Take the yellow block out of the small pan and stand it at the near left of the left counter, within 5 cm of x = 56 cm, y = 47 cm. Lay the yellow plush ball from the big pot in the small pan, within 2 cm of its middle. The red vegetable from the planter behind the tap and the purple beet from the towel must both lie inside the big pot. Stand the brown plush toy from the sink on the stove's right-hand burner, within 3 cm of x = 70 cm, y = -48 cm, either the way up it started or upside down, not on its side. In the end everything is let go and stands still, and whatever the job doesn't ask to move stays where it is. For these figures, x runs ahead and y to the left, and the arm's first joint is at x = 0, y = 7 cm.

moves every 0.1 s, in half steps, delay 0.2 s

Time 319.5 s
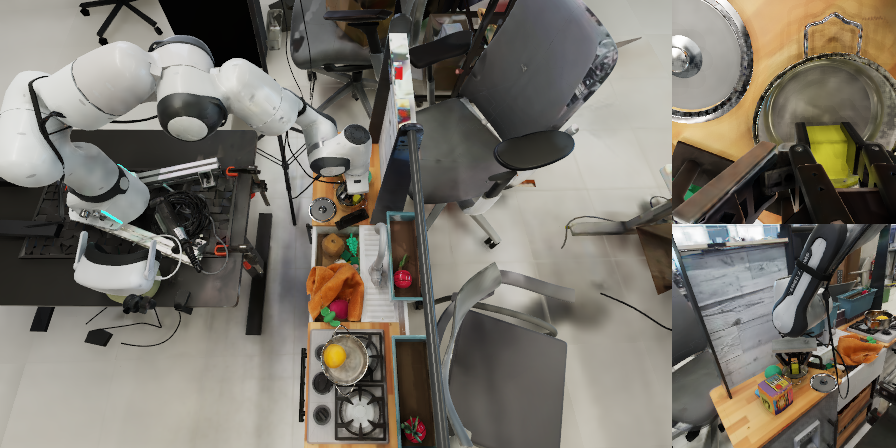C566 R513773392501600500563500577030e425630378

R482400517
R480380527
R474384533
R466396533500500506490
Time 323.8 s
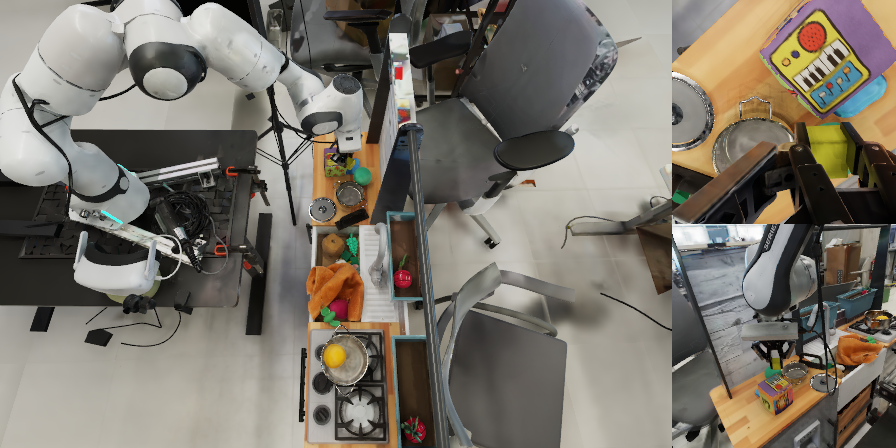C566 R507752417503600502563497578030e418613387

R460476550493502496490
R460476550493502496490
R460480550492502497490
R462482550492502497490
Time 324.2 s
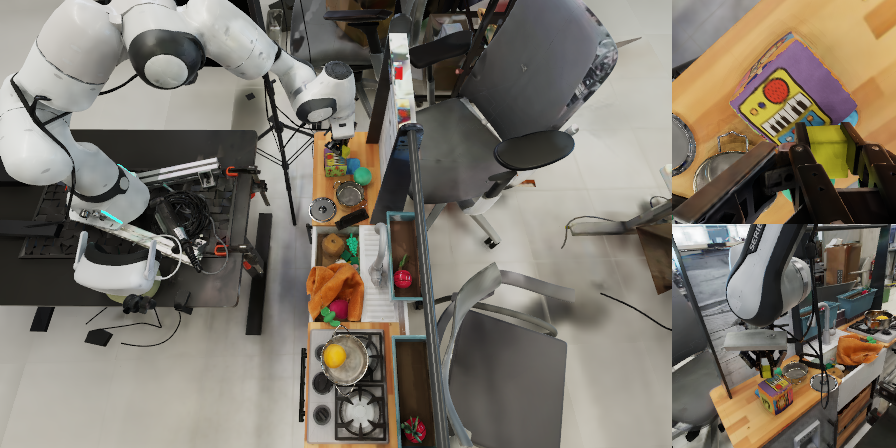C566 R503751428504600502563496578030e416612393

R462488550494502498490
R464492549494500500490
R467500548494500500490
R468508550493502502490
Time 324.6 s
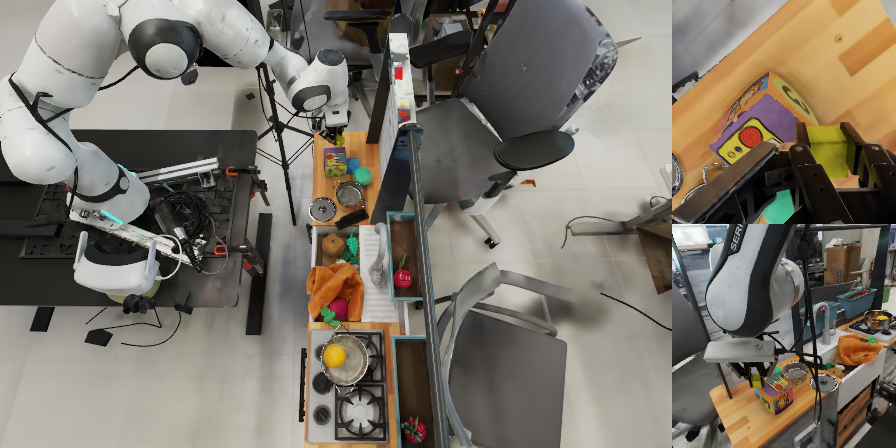C566 R499751439504600502563496578030e413612398

R469522549495502503490
R471534547494502504490
R476548545494502504490
R481556542494502504490
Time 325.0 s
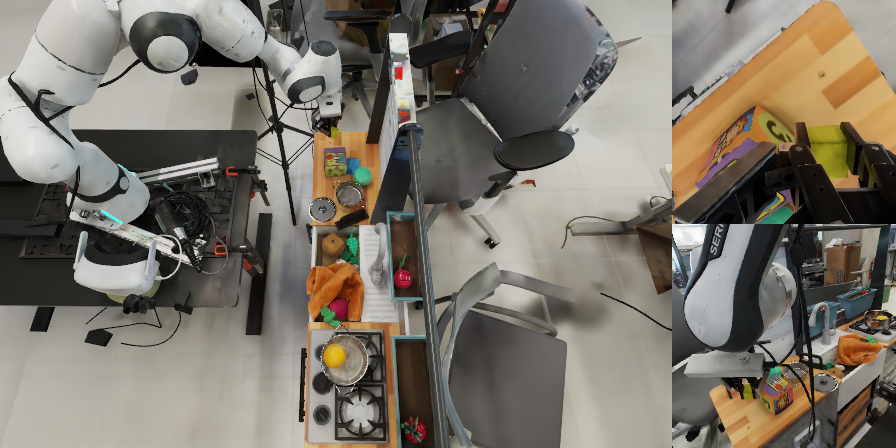C566 R494752447504600502563496578030e412613402

R486562540496502505490
R488562536496502505490
R494548525496502505490
R496542518496502505490
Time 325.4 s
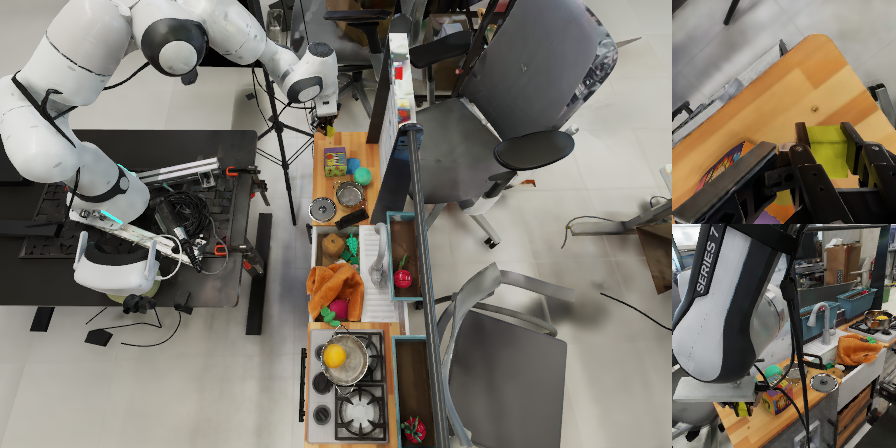C566 R490760454502600502563497578030e412619406

R497536514
R496534511
R496530511
R496526507
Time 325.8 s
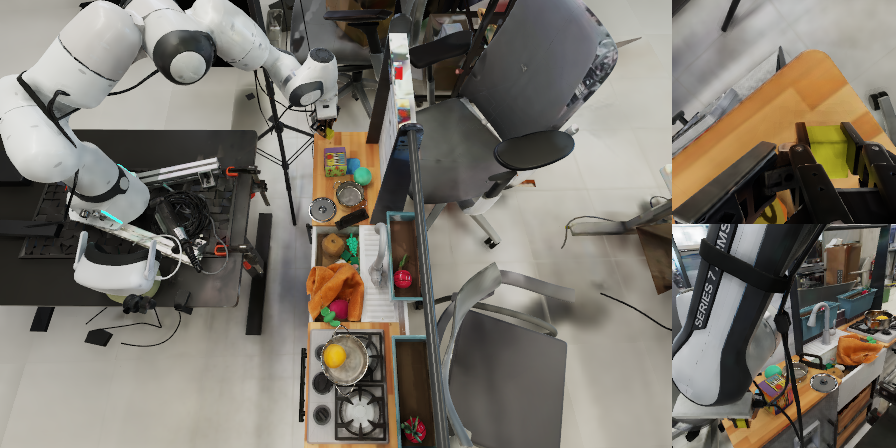C566 R490766457501600502563498578030e413626407

R496522507
R496520505
R497516503
R495516503
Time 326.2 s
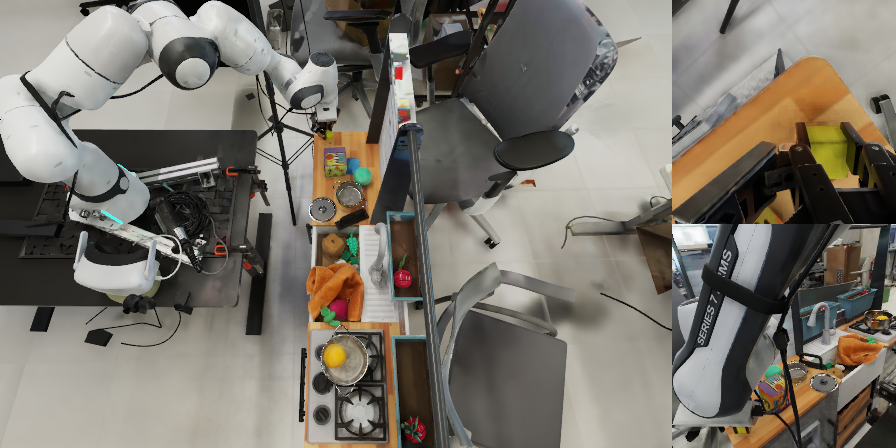C566 R490771458500600502563498578030e414630408

R495516503
R496510501
R496506501
R496502501496502501523
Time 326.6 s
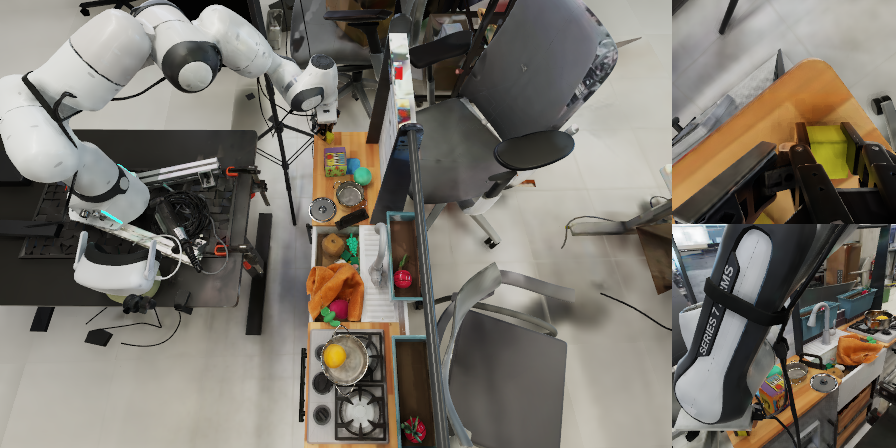C566 R490773458500600502563498578030e414632408

R496500501496502501523
R496500501496502501523
R496500499496500501515
R497500497496500501506
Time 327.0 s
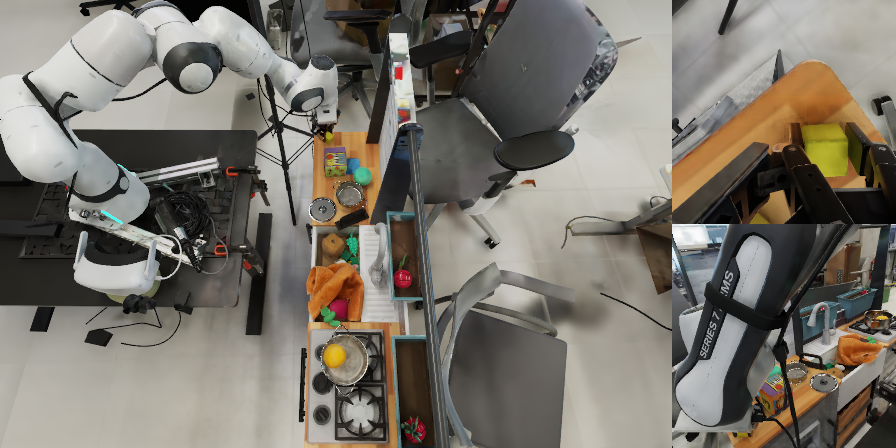C566 R489774459500600502563499578042e414633409

R500500494
R502500494
R502500494
hold
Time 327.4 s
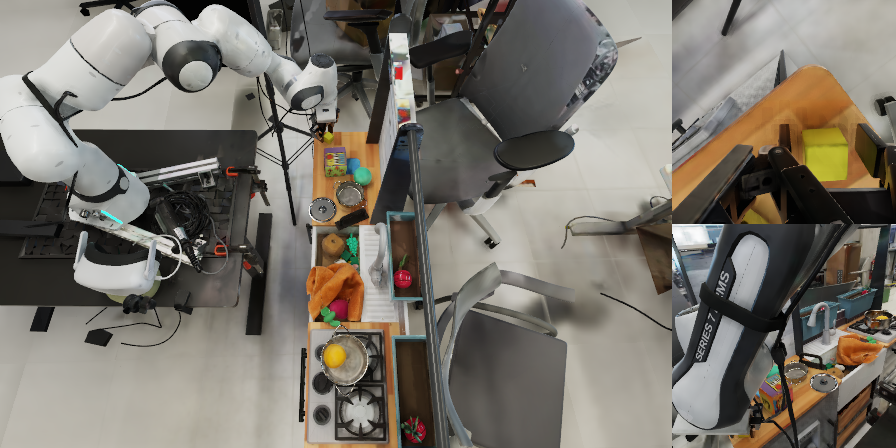C566 R489774459500600500563500577053e413633409

hold
hold
hold
hold
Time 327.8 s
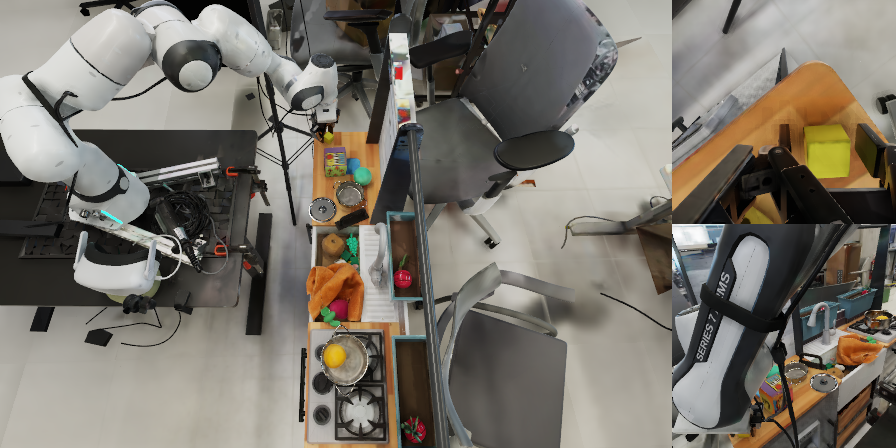C566 R489773458500600500563500577053e413632409

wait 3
R494492498
R489484494
R491472490
R489460488
R492434474
R492414461
R493402445503500503536
R495398435506500506536
R489414427510500508534
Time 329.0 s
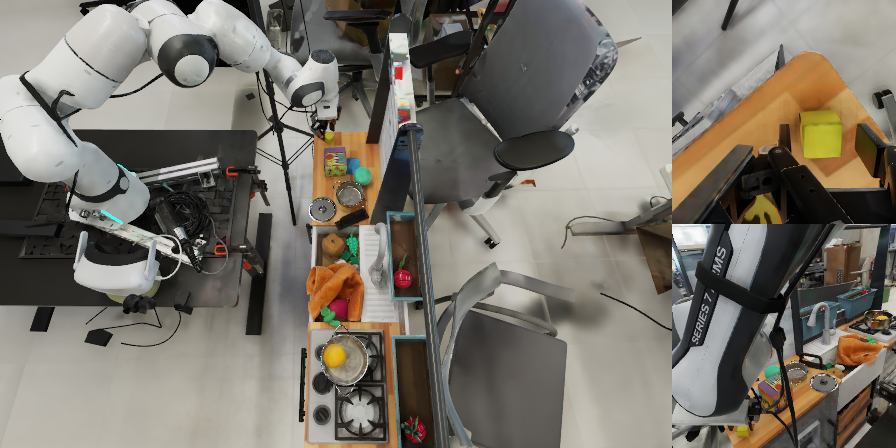C566 R491768457501600500564499577054e413628408

R483430427511498510525
R476448428513498511516
R473460432514498509506
R475468430514498509500
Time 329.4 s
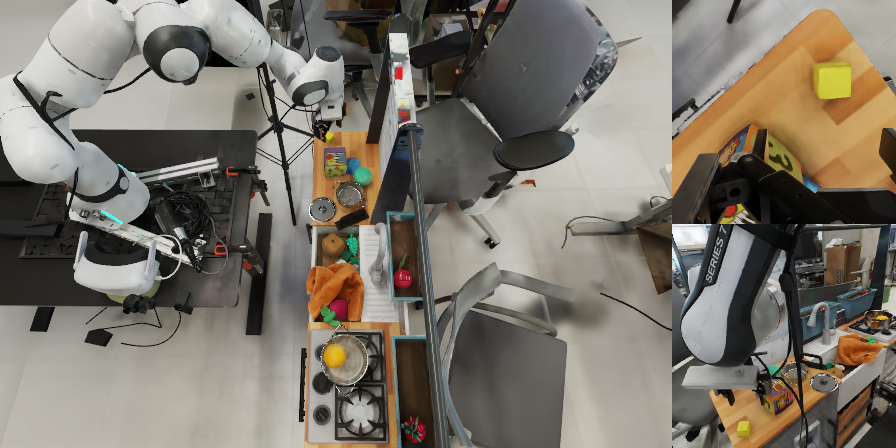C566 R494757448500600502566499575086e414618402

R478472429515500507500
R483476427517500506500
R487478426518500504500
R489480427518500504500
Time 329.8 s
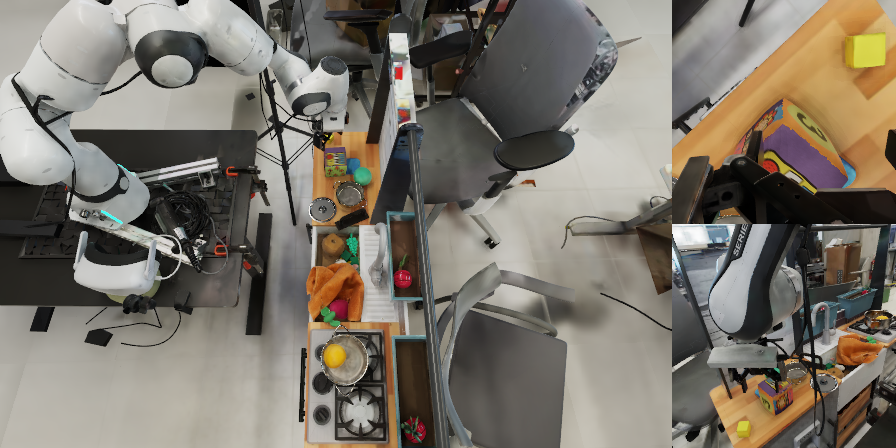C566 R494755436495600506567499574089e416614394

R492482430518500502500
R493484434516500501500
R492486436516500501500
R493488439515500501500
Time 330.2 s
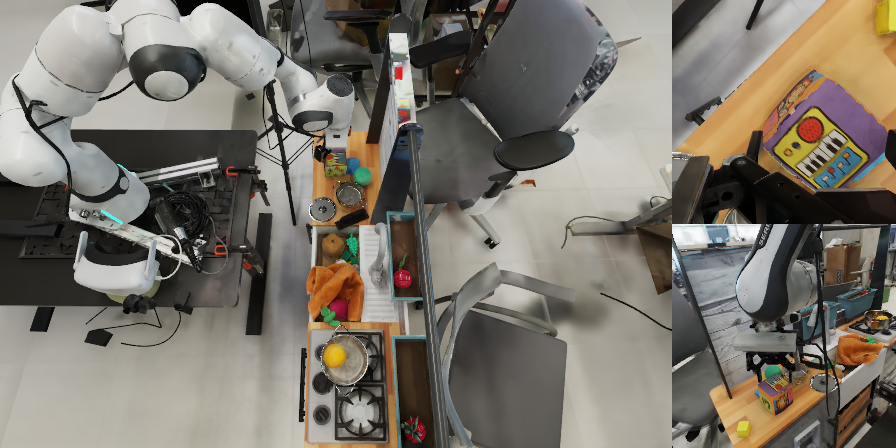C566 R495755424492599511569497573089e418612385

R493488439515500501500
R493490439515500501500
R493490439515500501500
R495492435515502501500
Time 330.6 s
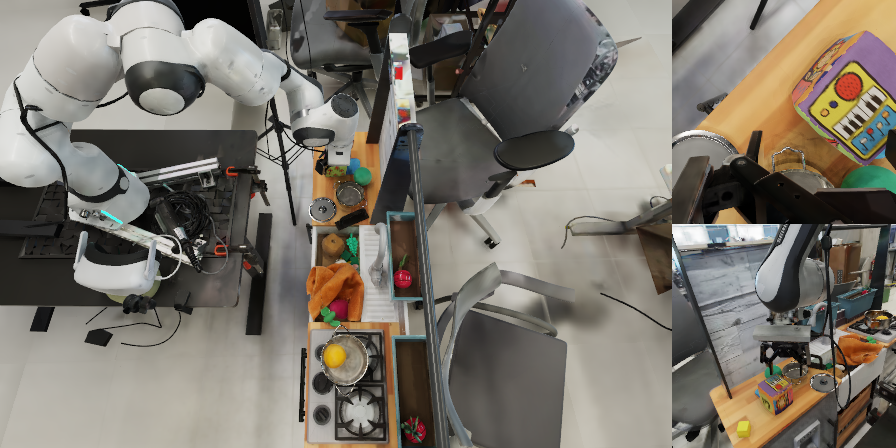C566 R496756414490598516570495571089e420611377

R495496433515502501500
R495498433515502501500
R495500433515500501500
R497504434514500503500
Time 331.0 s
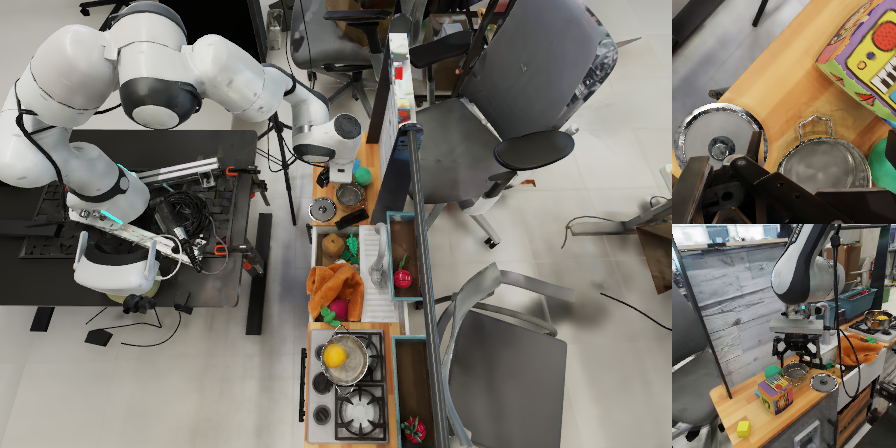C566 R497756402490597520572493569089e421611370

R499506434514502503500
R501508435513502500500
R507508437513502500500
R510510438513502500500
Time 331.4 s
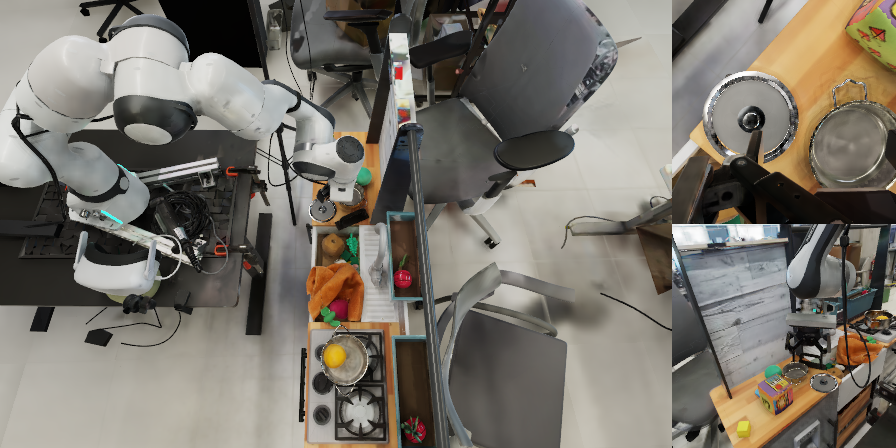C566 R497758390489597523574492567089e421612362

R513510437513502500500
R515512437511500498500
R517512436511500498500
R516512446510500497500
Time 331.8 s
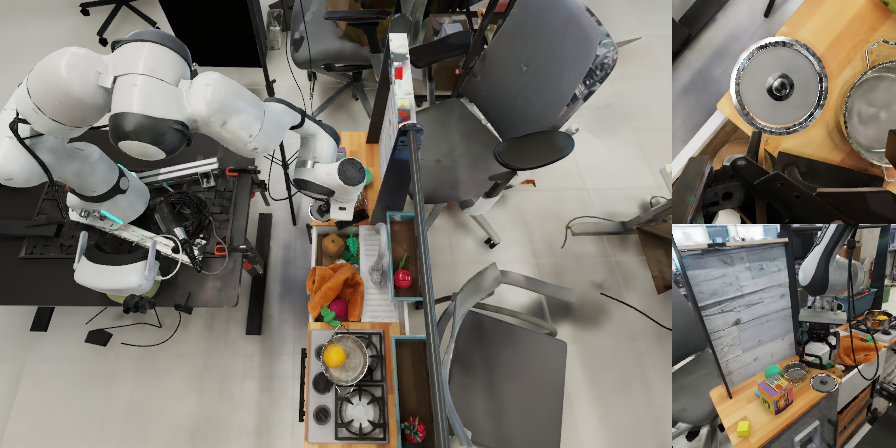C566 R498760378489596526575491565089e421614356

R515510455510500497500
R514510465510500497500
R512508470510500497500
R512508472508500496500
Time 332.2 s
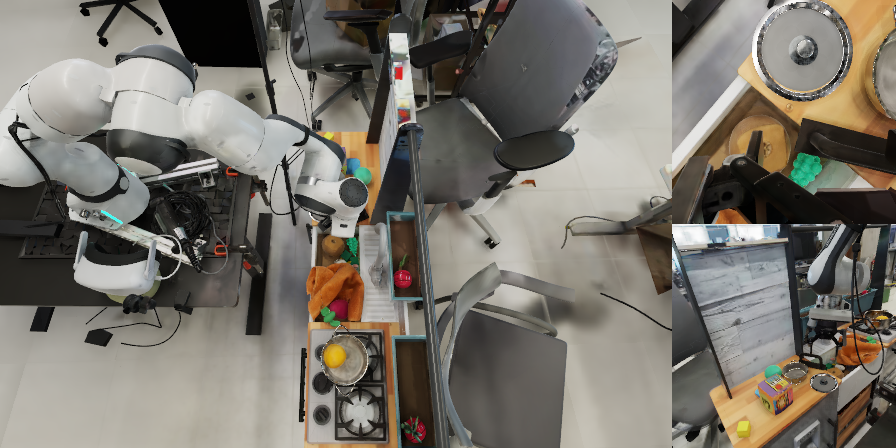C566 R499762368489595528576490564089e422616351

R512508470508500496500
R512508470508500496500
R513510468507500498500
R512514464507500498500
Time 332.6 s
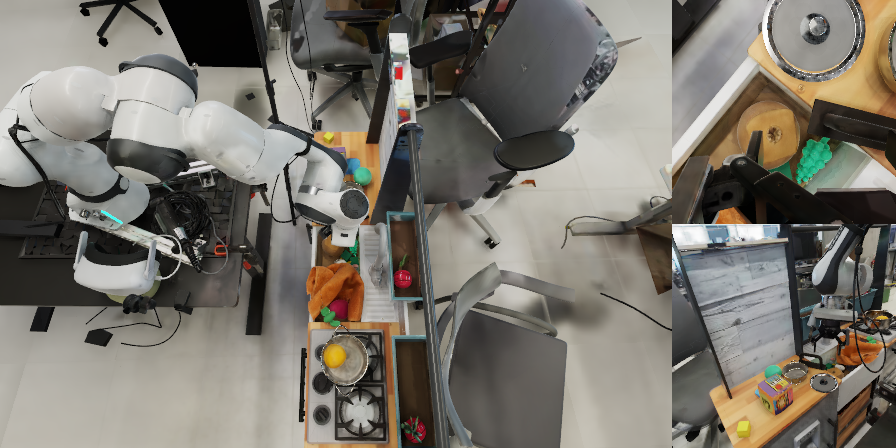C566 R500763363490595529577489563089e422619348

R514520460506500496500
R515528450506500496500
R515536444506500496500
R513528456506500496500
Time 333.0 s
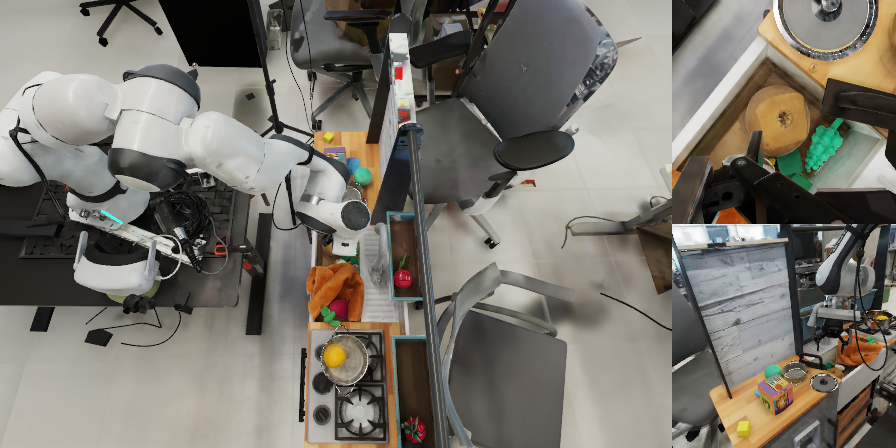C566 R501765357490595529578489562089e422621345

R514528460506498496500
R514524465506498496500
R515522467506498496500
R513518473
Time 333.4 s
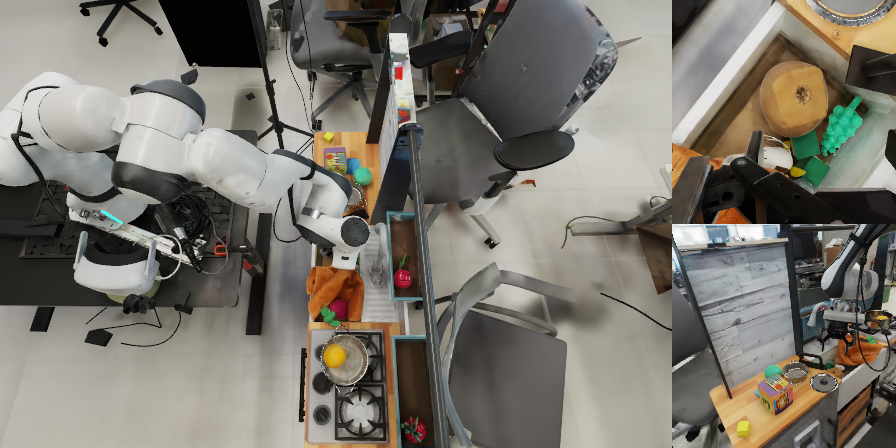C566 R501770350491595530579488561089e422626342

R513516475
R512512479
R511510480
R508510482
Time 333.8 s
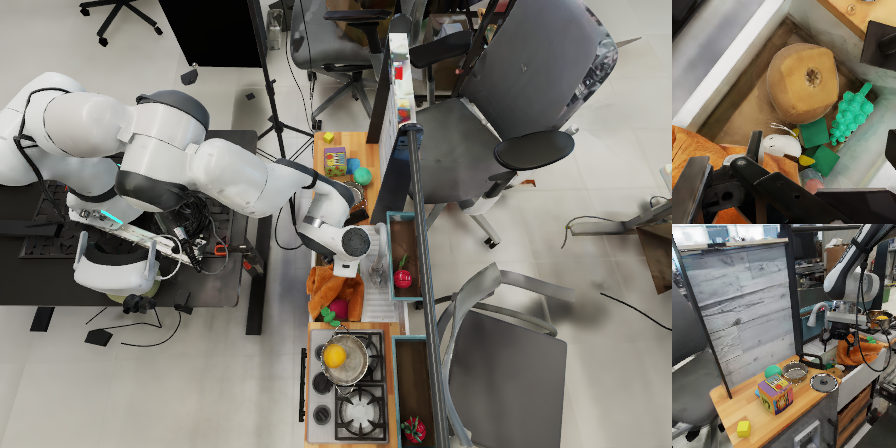C566 R502773346491595531579488560089e422630340

R508510482
R508510482
R508508484
R506506489
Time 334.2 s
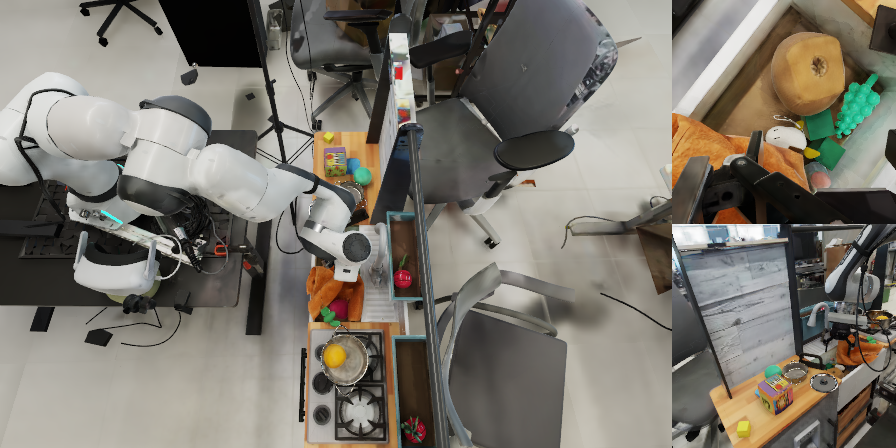C566 R503775343491595531579488560089e422632339

R506502494
R505500497
R505498497
R505498497
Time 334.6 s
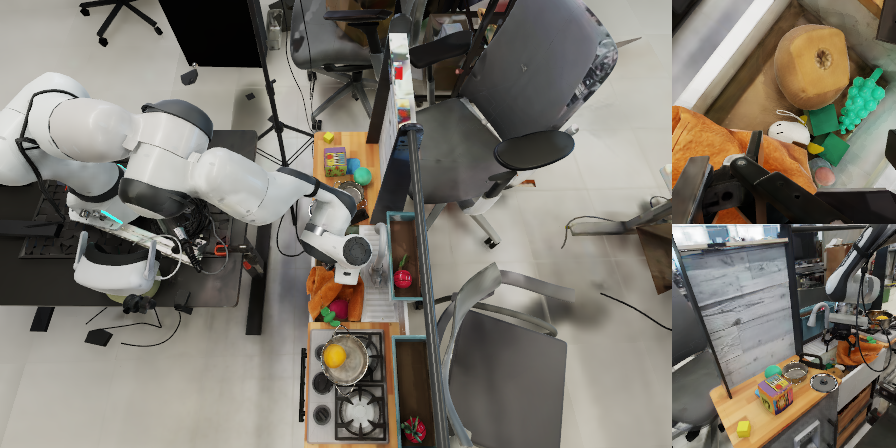C566 R503776342491595531579488560089e422633339

R503498497
hold
hold
hold
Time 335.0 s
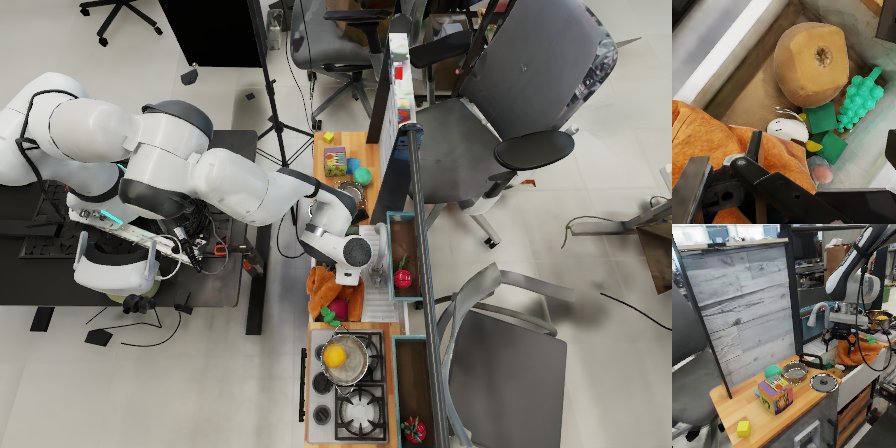C566 R503775341492595532578486561089e422633338

hold
hold
hold
hold
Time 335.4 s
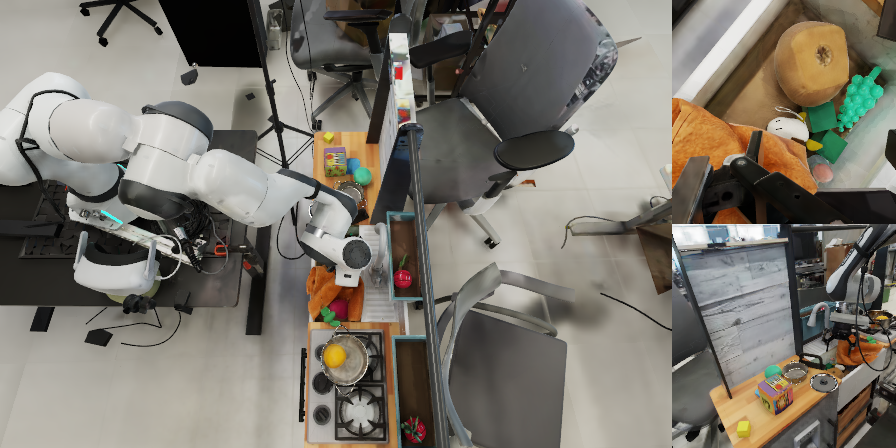C566 R503775341492594532578486561089e422634338

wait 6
R494514511501502503500
R488528521
R482542534508500509500
R479552544513500513500
R481556542516500514500
R489558539517500512500
R493554532516500510500
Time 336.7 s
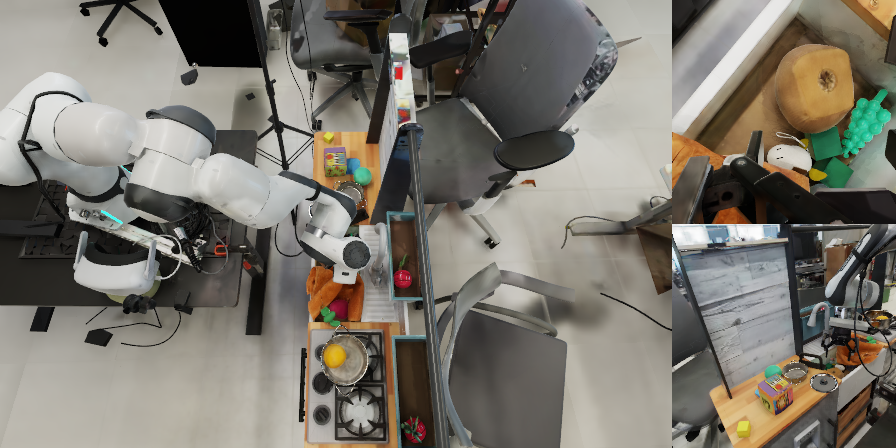C566 R500780347487592537578486561089e423638338

R497552527515500507500
R499544521511502506500
R501540517509502503500
R502530513506500502500
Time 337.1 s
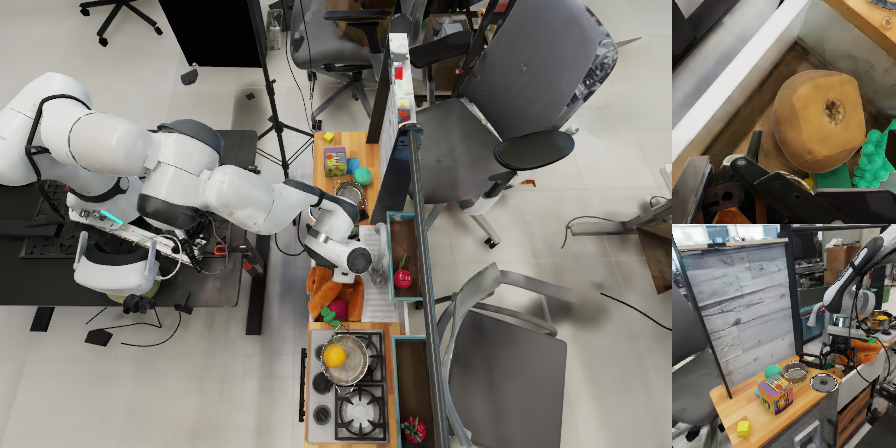C566 R497788353482588544579487560089e423647339

R503524510
R505514504
R504508501
R504504499
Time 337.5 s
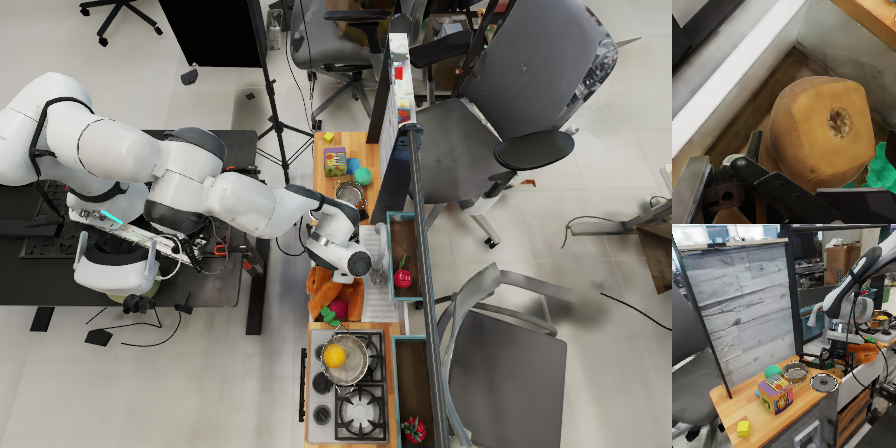C566 R496792355481586546579486559089e423653339

hold
R503502499500500500460
R501502498500500500460
R501502498500500500460
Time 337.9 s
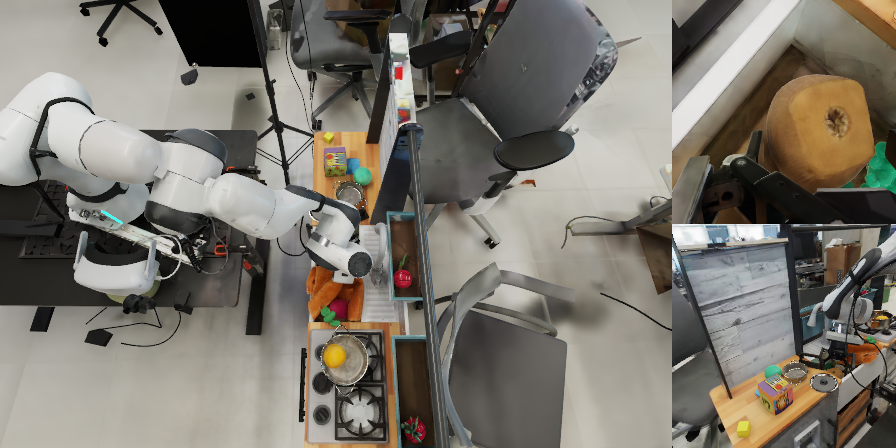C566 R497792355481586547579486559088e423654339

R498502499500500500460
R498502499500500500460
R498504499500500500460
R498504499500500500460
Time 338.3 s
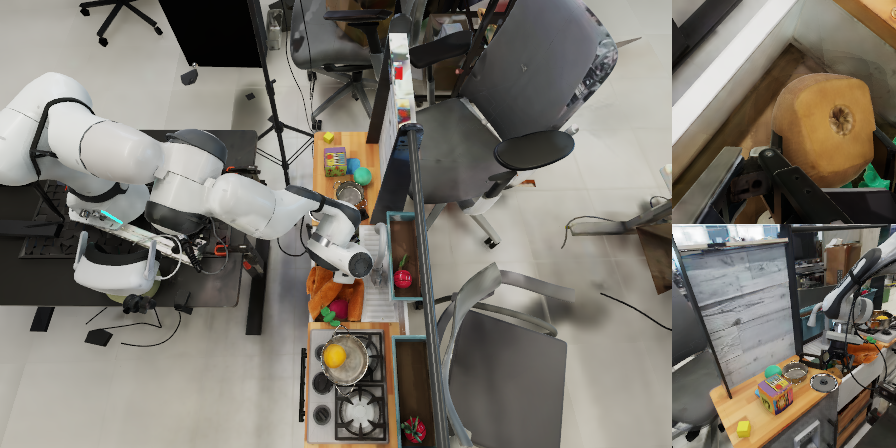C566 R497792355481586547579486559063e423654339

R498502499500500500460
hold
hold
hold
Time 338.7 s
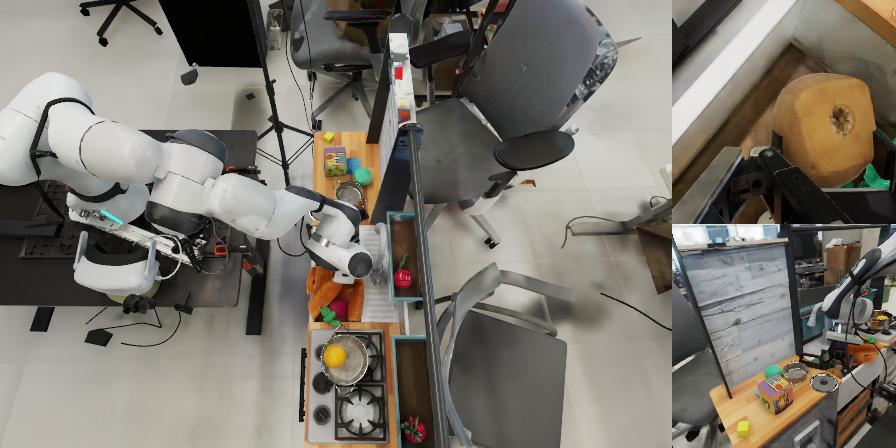C566 R497792355481586547579485559063e423654339

hold
R489490502
R478480503
R478468503
R480458502
R485438495
R493420489
R501408479
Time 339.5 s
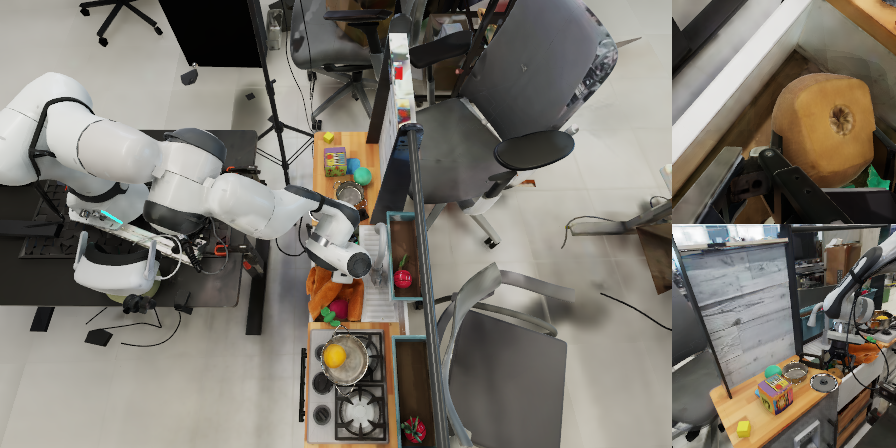C566 R496791355480586547579486559063e423652338

R505400474
R503400467
R500400462
R497404459
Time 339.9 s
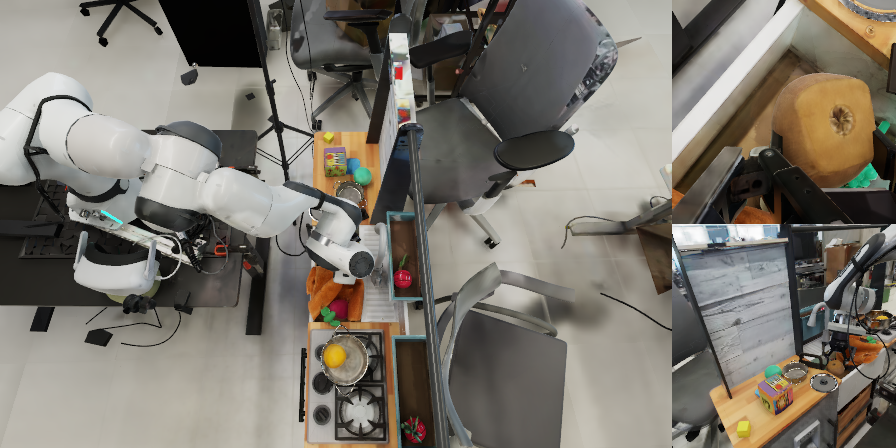C566 R498782352482587547579485559063e423645337

R494408456500500500490
R492418455
R489424456
R486442472
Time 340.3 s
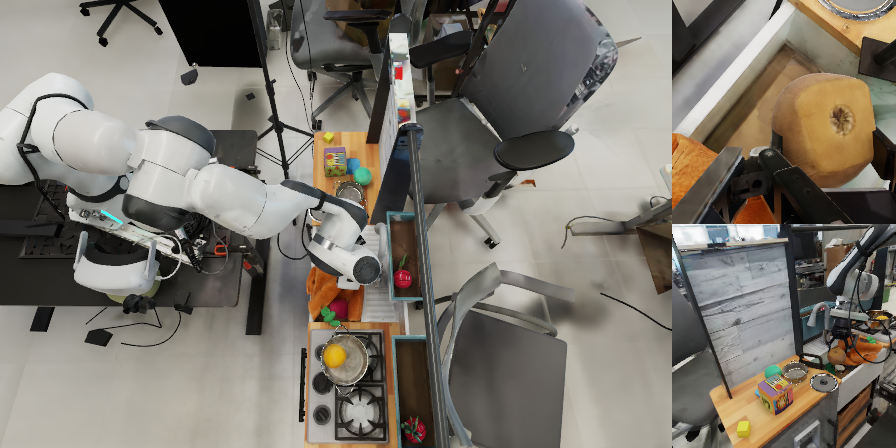C566 R501772345483586547579484559063e421639334

R484458484
R482472496
R483480501
R483480501
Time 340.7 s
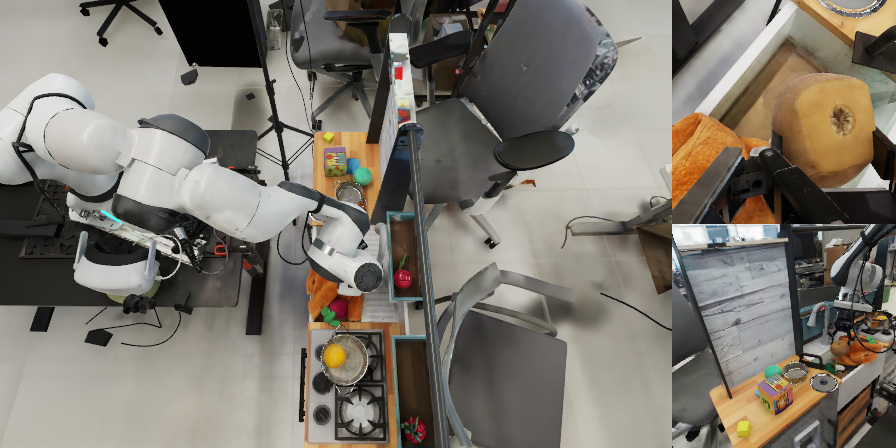C566 R502766341483586548580483558063e420635332

R485478501
R485480499
R488484498
R490492499
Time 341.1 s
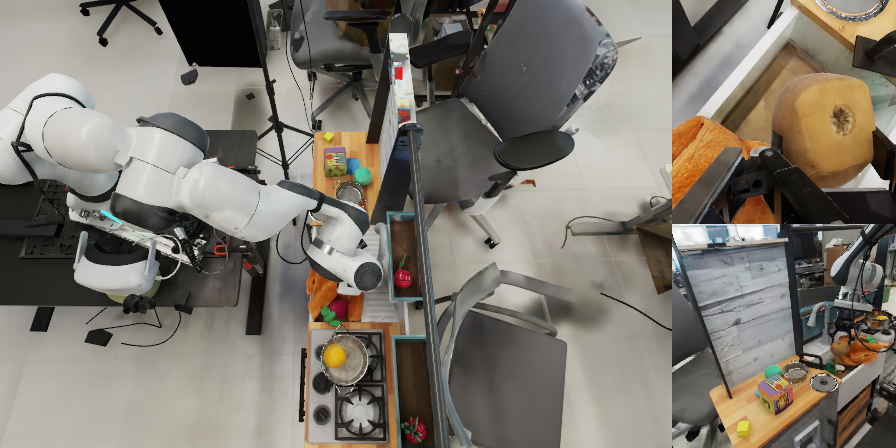C566 R501765341483586548579483558063e420634332

R494500500
R498506499
R502508501
R504506499
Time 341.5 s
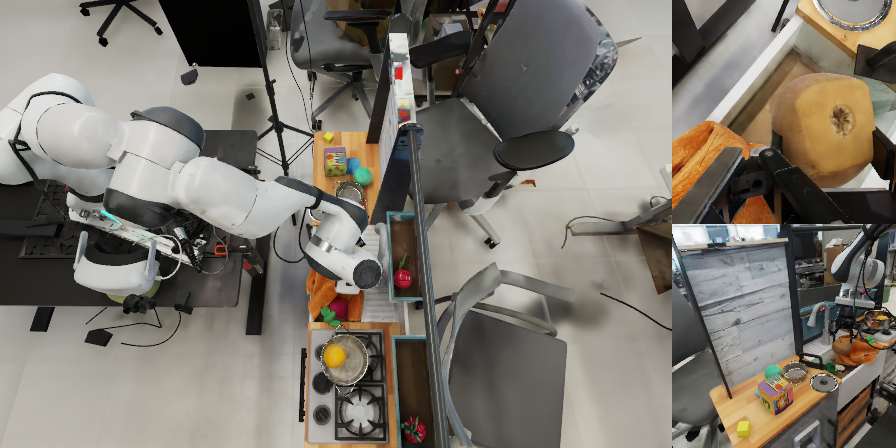C566 R499762341482586547579484559062e420631332

R506506500
R507504498
R507504498
R507504498
R507504498
R507504498
R504504499
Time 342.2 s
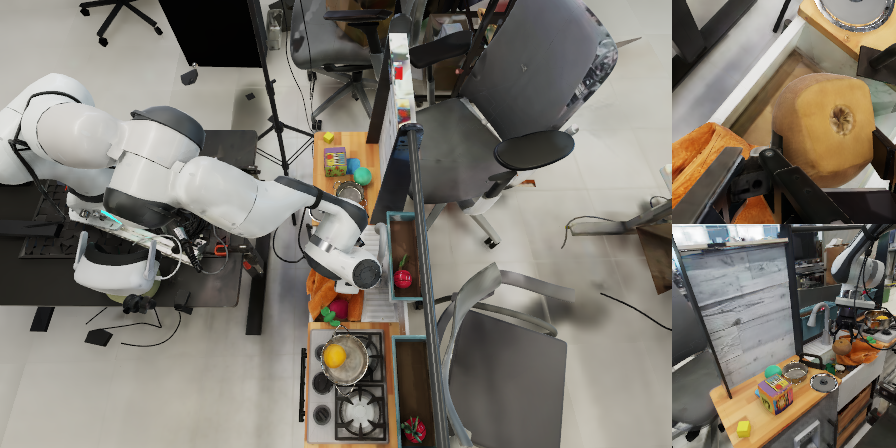C566 R499763341482586547579485559062e420631332

R504504499
R504504499
R504504499
R504504499
R504504499
R502504501
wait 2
